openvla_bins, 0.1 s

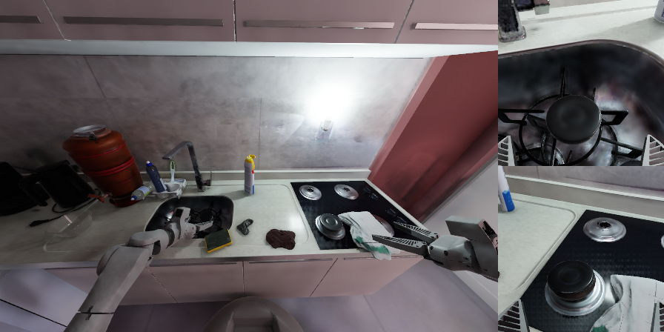R 502 238 506, -31 9 95, 93 -20 32, 118. L -259 291 740, 18 14 97, 97 13 -20, 118. Base. Camera 660, 0 -84 -54

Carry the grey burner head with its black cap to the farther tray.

128 128 128 128 128 128 255 128 128 128 128 128 128 252 128 128 128
